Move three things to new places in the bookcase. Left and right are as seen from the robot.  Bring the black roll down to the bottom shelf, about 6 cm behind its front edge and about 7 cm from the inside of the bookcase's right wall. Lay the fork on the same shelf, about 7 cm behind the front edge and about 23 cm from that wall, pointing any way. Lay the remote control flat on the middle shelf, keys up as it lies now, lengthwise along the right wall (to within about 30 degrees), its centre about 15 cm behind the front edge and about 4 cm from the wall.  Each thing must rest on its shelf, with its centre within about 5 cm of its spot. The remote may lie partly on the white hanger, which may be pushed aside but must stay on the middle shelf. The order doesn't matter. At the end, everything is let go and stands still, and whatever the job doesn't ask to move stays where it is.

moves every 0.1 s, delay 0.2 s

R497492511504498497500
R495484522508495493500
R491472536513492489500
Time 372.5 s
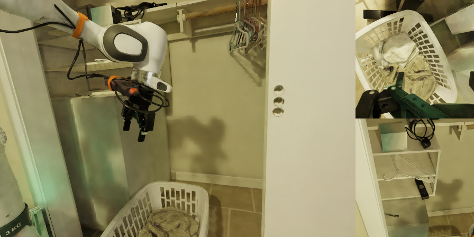C512 R457543391467594503433475570087e378445337

R486461547518490486500
R482455551521489484500
R479453551522489483500
R477455549523489483500
R477457548522489483500
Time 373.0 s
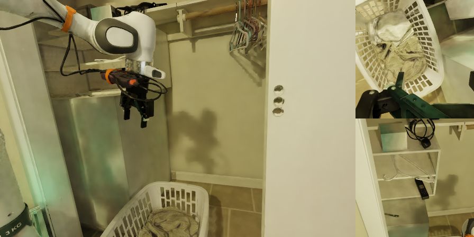C512 R456534405479597513423475558087e373446332

R478460545521489484500
R479462544520489485500
R481466541519490487500
R482469539518491488500
R483471537517492489500
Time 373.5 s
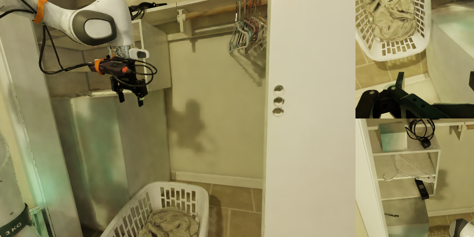C512 R451519424495594535411480541087e365449323

R484472537516493489500
R483473538515493490500
R483474539515493490500
R483476539515493491500
R484477539514494492500
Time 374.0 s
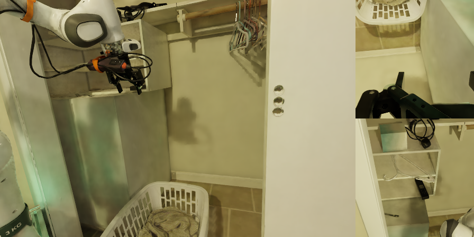C512 R447509440503586551405486529087e365450319

R485479540514495492500
R486480542513495493500
R488483544513495493500
R490486546512496494500
R492488549511496494500
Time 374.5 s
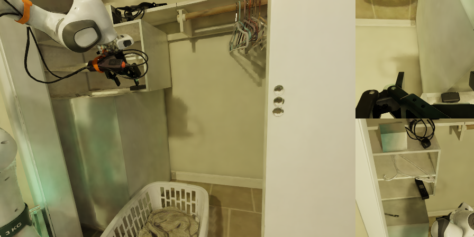C512 R442501455508576565402492521087e367450319

R493490550510497495500
R493490552510497495500
R494488554510497496500
R495488555509498496500
R496488555509498497500
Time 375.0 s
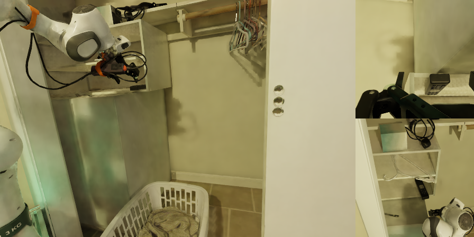C512 R438498470509566575401497516087e373448324

R499490542506499498500
R500492539506499498500
R501492536506500499500
R500491535506500499500
R501492527505500499500
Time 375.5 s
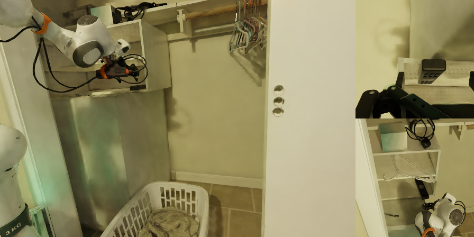C512 R436496485510560580401498513087e378445334

R502493525504500499500
R503493522504500499500
R502492521504500499500
R502492520504500499500
R502493519504500499500
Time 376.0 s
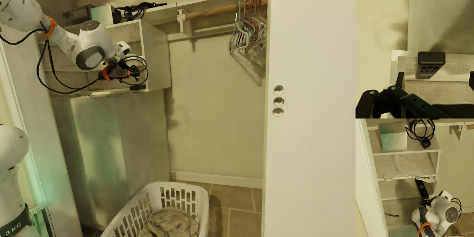C512 R435496493510556582401499513087e380445340

R502493518504500499500
R503494518503500499500
R503493517503500500500
R503493514
R503493511
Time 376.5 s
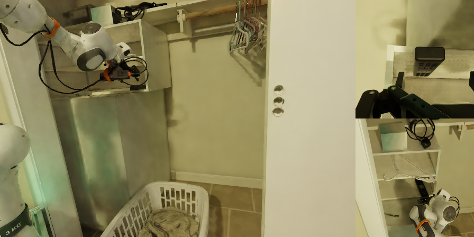C512 R434496497510555583401499513087e382444343

R503493509
R503494508
R503494507
R503495507
R502497505
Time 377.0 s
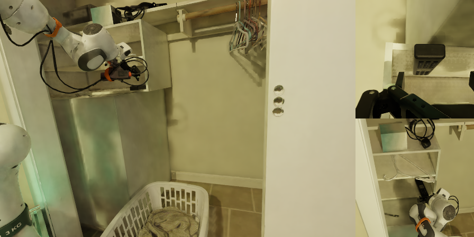C512 R434495499510554584401498513087e382444345

R502499503
hold
hold
hold
hold
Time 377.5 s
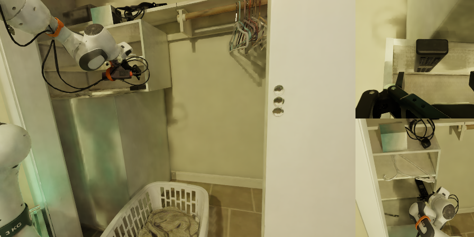C512 R435494500510553584401499513087e383444346

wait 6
R500506505501500500487
R502514512501501500487
R503521519501501499489
R505527524
R507528528500502499500
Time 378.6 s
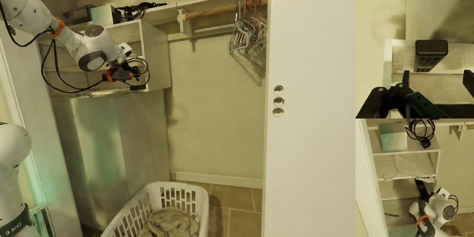C512 R435496501510551585401498513074e383444348

R508526529
R508517524
R507508517
R505501510
R504498505501501499460
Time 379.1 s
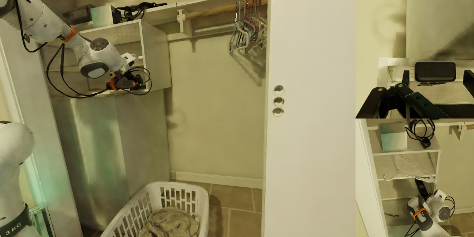C512 R436505508511552585401498514075e384445358

R503497503501501499460
R502498502500501500460
R501500502500500500460
R501500502500500500460
R501500502500500500460
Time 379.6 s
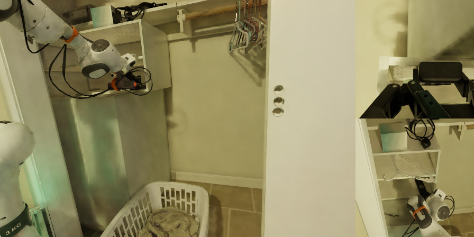C512 R437505510512551585401499515050e384446360

R501500502500500500460
hold
hold
hold
hold
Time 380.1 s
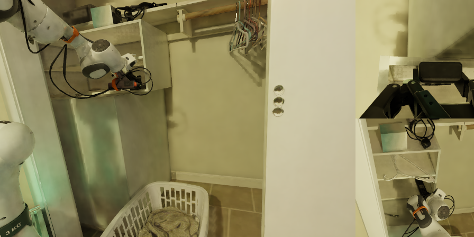C512 R437505510512551585401499515050e384446360

R498494494
R496488489
R494481483
R492475476
R492479475
R491486475
R490494478
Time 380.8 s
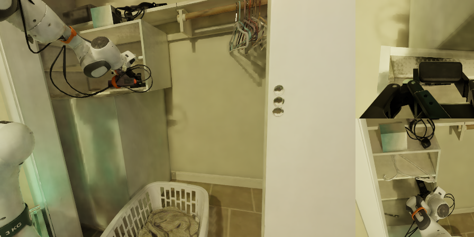C512 R437501510513551585401500515050e384446359

R491498481
R492500483
R492499484
R493498486
R494497488
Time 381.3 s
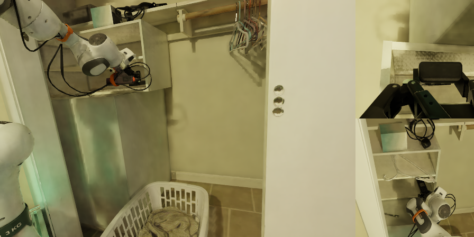C512 R437499508513551585401500515050e384445355

R496498492
R499499497
hold
R502502504
R502502504
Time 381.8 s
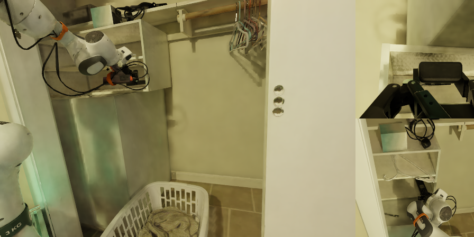C512 R435498504512551585401499514050e384445351

R502502504
R502502504
R502502504
R502502504
R502501504
R502501504
R502500504
R502499504
R502497504
R502496503
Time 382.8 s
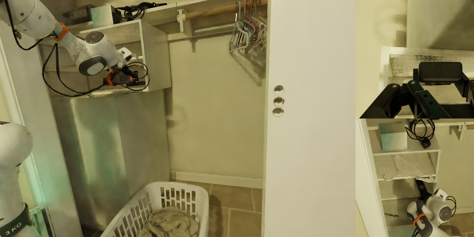C512 R434500504512552585401499514050e384445351

R502497502
R502498501
hold
hold
hold
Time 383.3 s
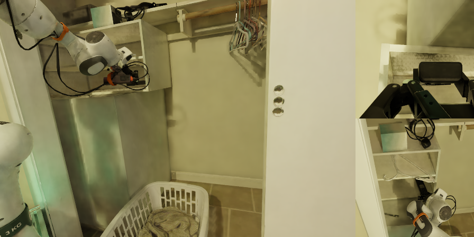C512 R435499505512551585401499515050e383445351

hold
R497498487
R493495474
R489492461500501500490
R483490448
R478489438
R476489433
R475490431500499500490
R475493432
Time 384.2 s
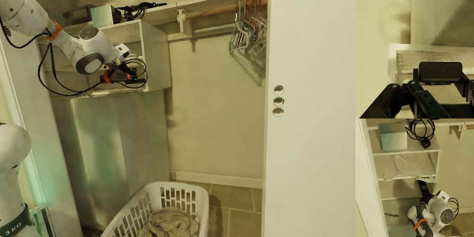C512 R435495497515550585402499518050e381445343

R475494433
R475495434498499500490
R476496435
R477496435499500500490
R478494436
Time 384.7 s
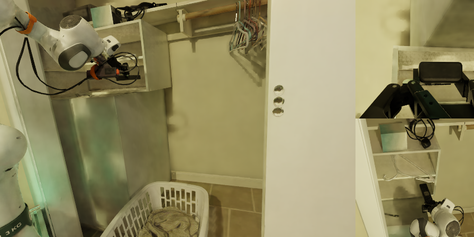C512 R430490479515550585402499518050e373448324

R479493436499501500490
R480484438499502499490
R481476439499503499490
R486461446499504499490
R490449454498505499490
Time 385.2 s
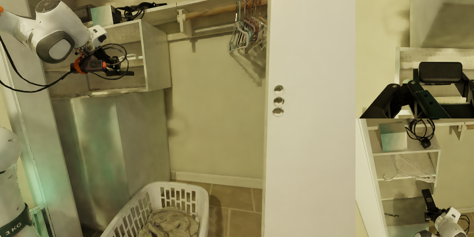C512 R425484462515551585402498519050e361456308

R495438470498506499490
R500431485498506499490
R505438506498506500490
R509448522498506500490
R512466537497505500490
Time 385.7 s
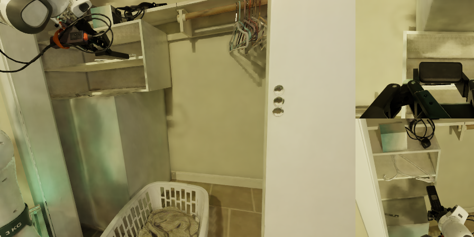C512 R423462450521550584403498525050e349463303

R515480547496505501490
R515492551496504501490
R515497552497504501490
R514499551499504500490
R513500549499504500490
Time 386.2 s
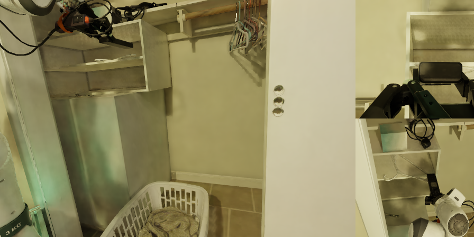C512 R426450462526552581405498532050e350456315

R512500548499503499490
R511499548499503499490
R511498548500503499490
R511498549500504499490
R512498549500504499490
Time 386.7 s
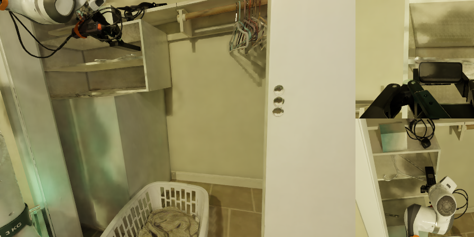C512 R430452480530553580407498536050e357449330

R512498549500503500490
R512497549500503500490
R512497550
R511497551500503499490
R510497551501503499490
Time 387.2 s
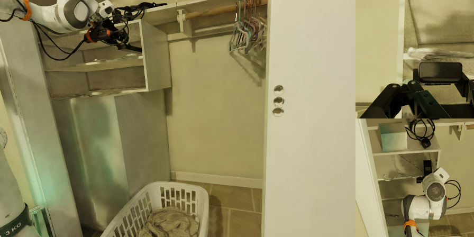C512 R434453497534553578409499541050e364446345

R510497551
R509496551501502500490
R509496551
R508496548500502501490
R506497538
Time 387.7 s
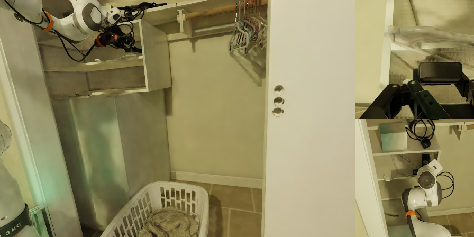C512 R439453514538552576411500545050e376445358

R505499532
R503500526
R499502523
R495502519498499500490
R493504516
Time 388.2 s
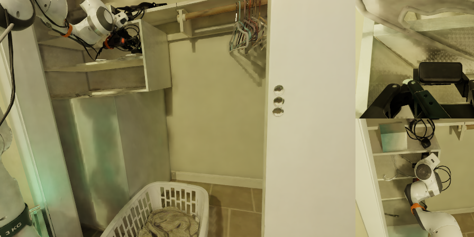C512 R444454526540552576412498548050e390448368

R492505512
R493506510497499500490
R493507509497499500490
R493507509497499500490
R493506509
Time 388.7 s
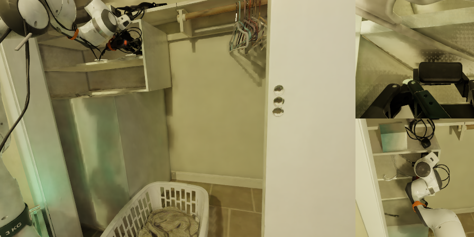C512 R445456531540553575412498548050e394450372

R492504507
R492502505
R492501503
R491500502
R491500502
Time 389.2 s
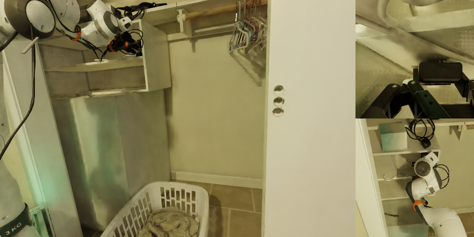C512 R446458532539554575412497548050e396451374

R492500502
R495500501
hold
hold
hold
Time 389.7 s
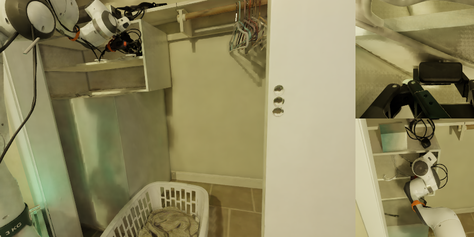C512 R443457533539555574412499547050e396451375

hold
hold
hold
hold
R500501501500500500515
R500501501500500500515
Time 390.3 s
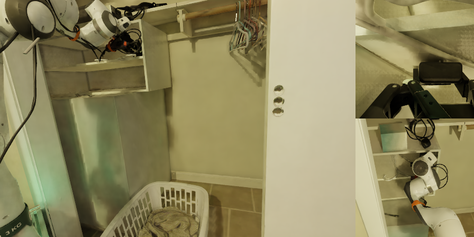C512 R443457533539555574412499547050e396451375

R500500501500500500515
R500501501500500500508
R494496490
R488492479
R483488467
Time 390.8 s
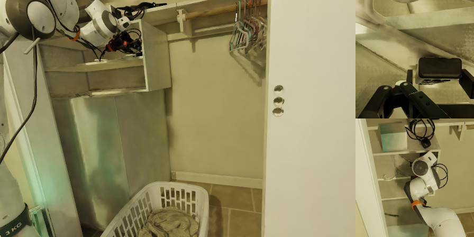C512 R443457533539554574412499547065e395451374

R479486455501499499500
R478490445
R481495438500499496500
R484499435500500496500
R487500435501501495500
